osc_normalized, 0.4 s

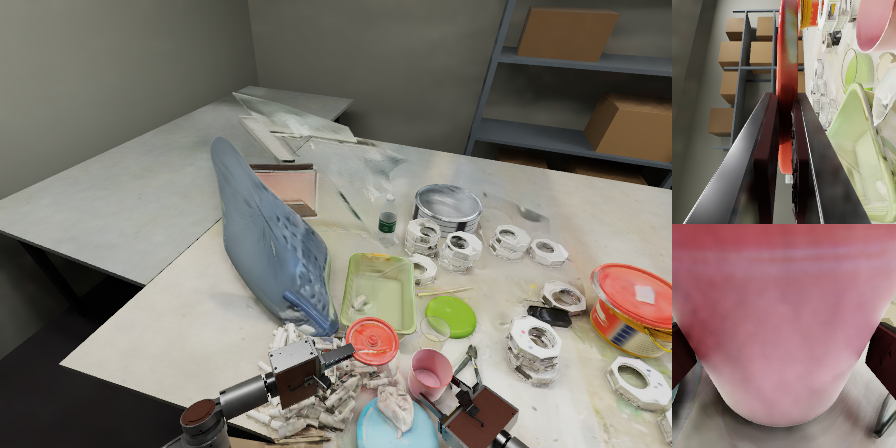R 424 -253 39, 78 57 -26, 59 -80 0, 84. L 419 -29 208, 43 -90 -1, -1 1 -100, 5. Base. Camera 57 -1 838, 78 0 -62, 1 -100 1

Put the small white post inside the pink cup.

[-0.181, -0.151, 0.116, -0.015, 0.059, -0.042, -1.00, 0.000, 0.002, 0.001, 0.000, 0.000, 0.000, 1.00, 0.000, 0.000, 0.000]
